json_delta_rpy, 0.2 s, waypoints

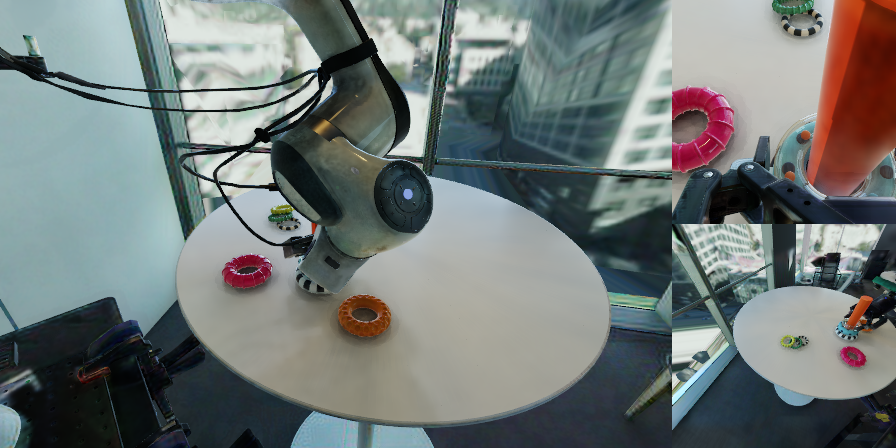R 529 19 69, 24 74 -62, 95 -33 -3, 88. Camera 212 -419 417, 55 68 -48, 78 -63 1

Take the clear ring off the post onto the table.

{"arm": {"position": {"x": 1.4, "y": -1.6, "z": -9.0}, "rotation": {"roll": -1.5, "pitch": -0.8, "yaw": 0.0}}}
